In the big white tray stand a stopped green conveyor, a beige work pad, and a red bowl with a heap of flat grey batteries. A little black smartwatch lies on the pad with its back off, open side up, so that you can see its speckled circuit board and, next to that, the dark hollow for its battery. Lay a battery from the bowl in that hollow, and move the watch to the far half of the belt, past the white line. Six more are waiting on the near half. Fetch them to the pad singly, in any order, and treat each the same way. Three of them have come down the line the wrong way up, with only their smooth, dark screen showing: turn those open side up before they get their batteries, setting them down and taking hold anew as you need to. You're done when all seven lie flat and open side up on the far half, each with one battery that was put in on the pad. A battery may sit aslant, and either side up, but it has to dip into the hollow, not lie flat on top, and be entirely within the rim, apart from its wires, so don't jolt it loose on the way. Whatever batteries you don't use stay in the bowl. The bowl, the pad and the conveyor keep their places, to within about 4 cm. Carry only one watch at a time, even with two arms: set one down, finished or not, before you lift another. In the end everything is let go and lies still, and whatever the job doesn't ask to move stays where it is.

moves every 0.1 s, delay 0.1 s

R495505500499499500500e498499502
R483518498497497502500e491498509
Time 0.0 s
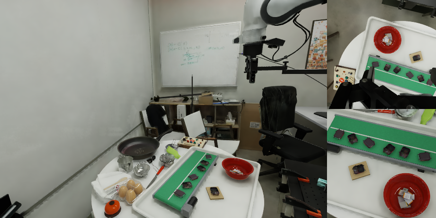C514 R598521436506600508466510406087e684457351

R464539496493495504500e480495519
R444563493490493507500e467494530
R430586490487492508500e453494539
R425606486486492508500e439496545
R428621483486494507500e427501546
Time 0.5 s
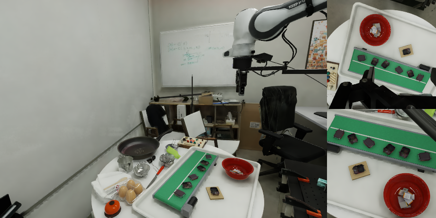C514 R583539433499600498471498404087e676456359

R451589489491496505500e443503533
R460594490493499504500e438508529
R468599491495501504500e434514525
R477614491498503503500e426521523
R492624496502504500500e419528518
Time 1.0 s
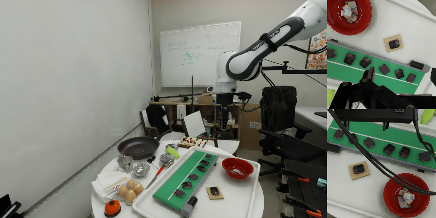C514 R565578427494599486474485405087e652458371

R508620502506505497500e418533511
R520605510510504495500e425535503
R526584516512504494500e437534498
R526561519512502495500e452529495
R519537516510501497500e468520495
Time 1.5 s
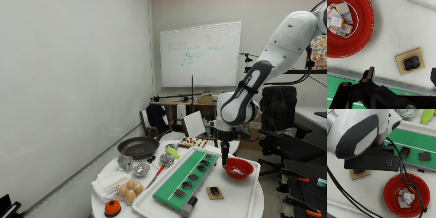C514 R570620426499600493466493406087e627468375

R509517512506500499500e484511496
R502504508504499501500
R499498505
R498496504
R498496503
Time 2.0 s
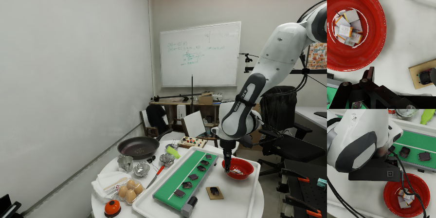C514 R574627429502600499465500406087e619473375

R499497502
R499497501
R500498500
hold
R501499499
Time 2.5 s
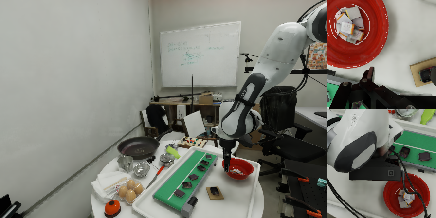C514 R574627430500600500466501406087e619473374

hold
hold
hold
hold
hold
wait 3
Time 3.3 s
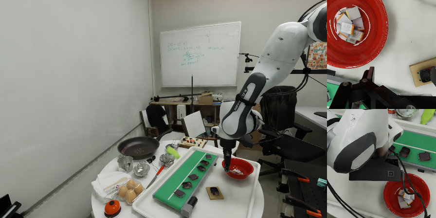C514 R574627430500600501466500406087e620473374

hold
R503500503499501500460
R506501506498502500460
R515502514495504499460
R524504522493506499466
R536506533489509498476
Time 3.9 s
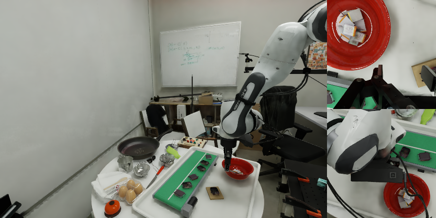C514 R576627432500600500464500407058e620473376

R543508540486511498486
R542512544485512498500
R539518544486511498500
R528526536488509497500
R519534527490506497500
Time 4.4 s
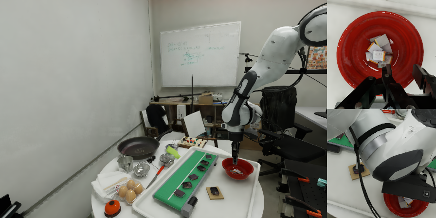C514 R593628445500599486452488413039e623474386

R507536516493503497500
R499536508495502498500
R495529503496501498500
R493522502497500499500
R494515503
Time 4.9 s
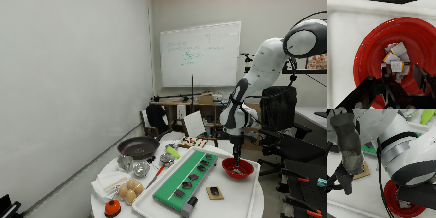C514 R598637450501598481447485416039e619481393

R495510504
R496508504
R496508504
R496508503
R497507502
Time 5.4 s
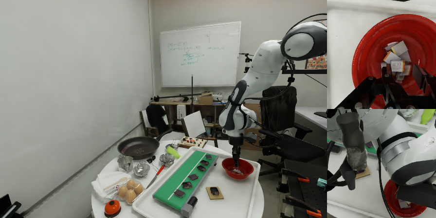C514 R597638450501598481448485416039e618482394

R498506501
R499503500
hold
hold
R500498499
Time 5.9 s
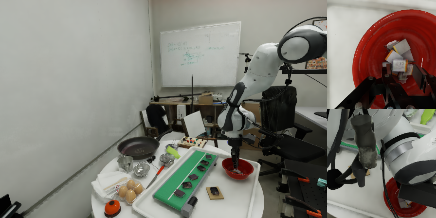C514 R597640451502598479448483417039e617484396

R500498499
R501498499
R501498499
R501498499
R501498499
R501498499
R501498499
R501499498501501500500
R501499498503501500500
R501501498507503500500
R502502498511503499500
R502504497515504499500
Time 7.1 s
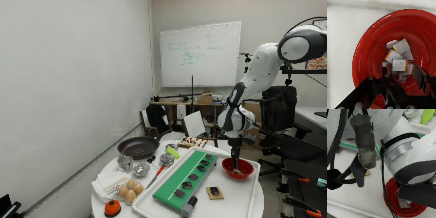C514 R597640451501598481446484417039e617484395

R502505495517504499500
R501506494516504499500
R502506495514504499500
R502505498510504499500
R503506500507503499500
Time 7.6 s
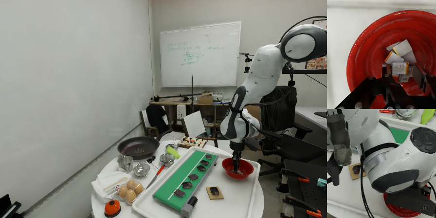C514 R597643449500600496444497418039e615484392

R502505503506502499500
R502505503505502499500
R502505503504501499500
R502505503504501499500
R502504504504501499500
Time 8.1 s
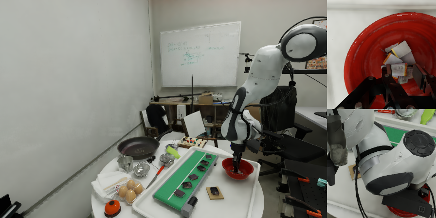C514 R597643449500600498442499418039e615484392

R502504504504501499500
R502504503503501499500
R502503502
R501502501
hold
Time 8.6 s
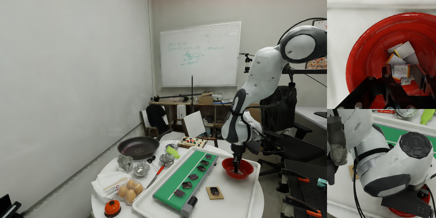C514 R597644450501600502442502418039e614485392

R499500500500501500460
R499499500500501500460
R499499500499500500464
R499499500499500500474
R499499500499500500484
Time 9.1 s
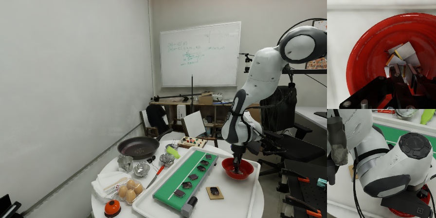C514 R598645450501600502441502419010e614485392

R499499500499500500494
hold
hold
hold
hold
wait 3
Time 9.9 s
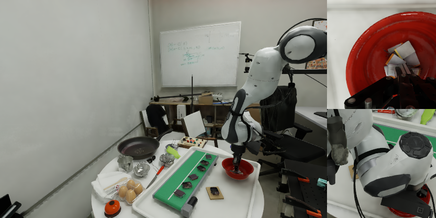C514 R597645450501600502441502419000e614485392

R500495500
R500490500
R499478499500499500500
R498467497
R493457492500497501500
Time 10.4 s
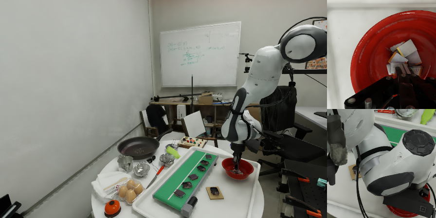C514 R597642451502600501442502419000e615484391

R489452487499497501500
R476458478499496501500
R465466472499495501500
R454480467499495501500
R449492466499495501500
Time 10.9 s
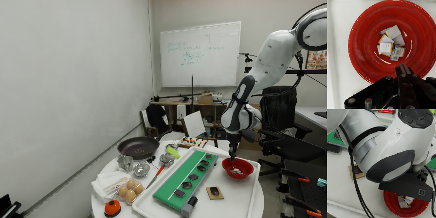C514 R589628448501600500445501416000e619476382

R456499473500496500500
R462502481500497500500
R475504490
R485506496
R493506499
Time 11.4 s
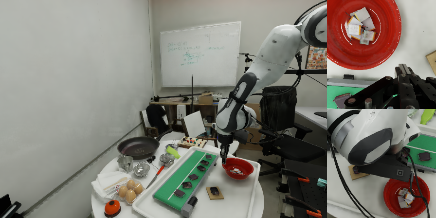C514 R574626439499600499449499414000e617475376

R496506500
R496505500
R496505499
R496505499
R497504499
R497503499
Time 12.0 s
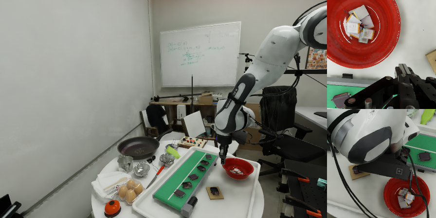C514 R573626439500600499449499414000e617476376

R498502500
hold
hold
hold
hold
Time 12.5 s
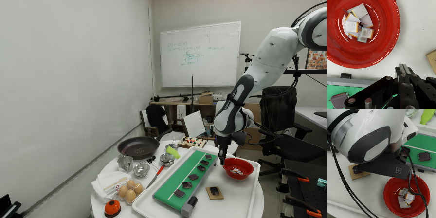C514 R573628439500600500449500414000e615477376

R504499503501499500522
R507500505501499500522
R515501512501499500519
R522502519501499500509
R530502525
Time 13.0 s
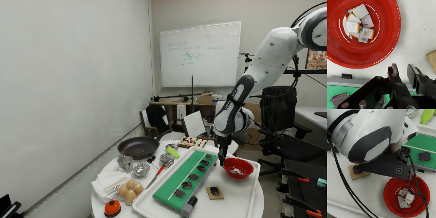C514 R573628440501600500449500414022e616477377

R535503528
R532502525
R527502520
R518501513
R512500507
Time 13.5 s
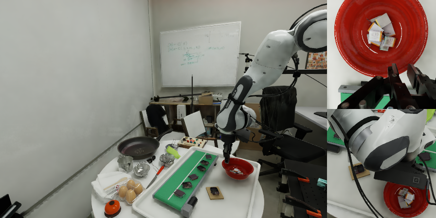C514 R583629448502600499448500415022e617477381

R508500504
R506500502
R506500502
R506500502
R506500502
R505500502
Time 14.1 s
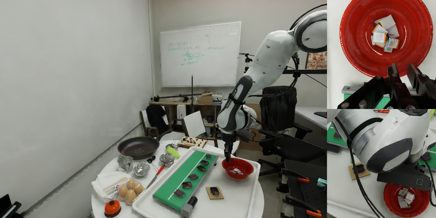C514 R584629449502600500449501414022e617477382

R503499501
hold
R498498499
R497498498
R498498498
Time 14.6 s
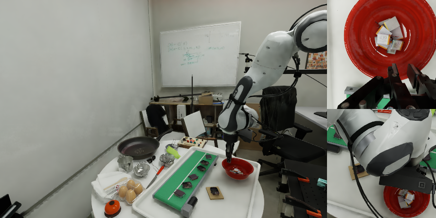C514 R586629450501600501450501413022e617477382

R499498499
hold
hold
hold
hold
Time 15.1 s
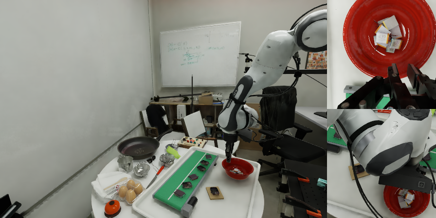C514 R585629450500600501450501413022e618477382

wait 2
R500501499500497500508
R501501499500493499508
R503501499501482499506
R505501499502472498500
R508500498503458496500
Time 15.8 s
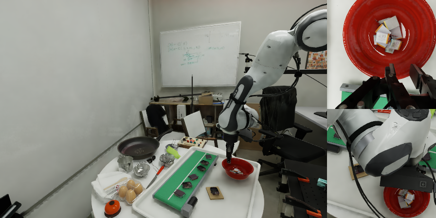C514 R585629449500600501459501409030e618477383

R510500497503448495500
R511500496503440494500
R512501496503436493500
R512505496502439493500
R511510496501444493500
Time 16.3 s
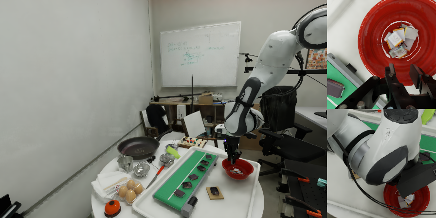C514 R589630448504600506526504404030e620476384

R509518497501456494500
R507525499501466495500
R505529501501479496500
R504532503501488497500
R503528504501493497500
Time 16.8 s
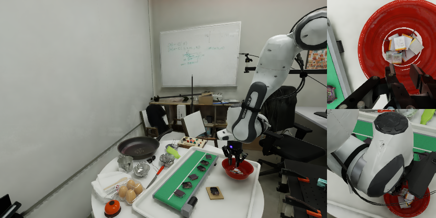C514 R591635446506599509568503427030e620477387

R501522506501496498500
R499515507501498498500
R497510508
R497508508
R498508507
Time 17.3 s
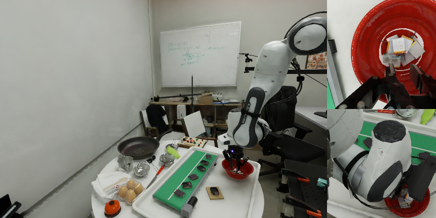C514 R592639445506599509570502429030e618480390

R498508507
R499508506
R500506505
R500504503
hold
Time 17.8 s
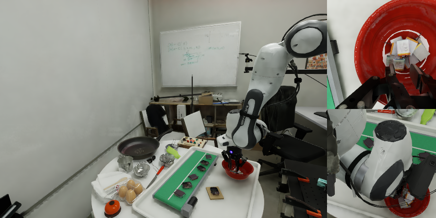C514 R591641447507599510572502430030e617482391

hold
R500498499
R501497499
R501497499
R501498499
